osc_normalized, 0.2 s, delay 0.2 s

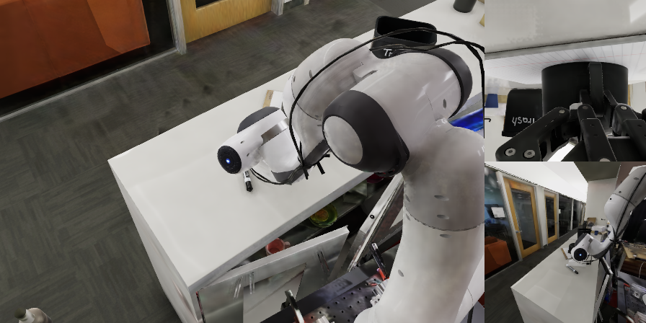R 588 -92 56, 44 -77 -46, 87 50 0, 14. Camera -69 403 922, 54 -29 -79, -47 -88 0

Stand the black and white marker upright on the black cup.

[-0.043, 0.070, 0.030, 0.014, -0.002, 0.024, -0.08]
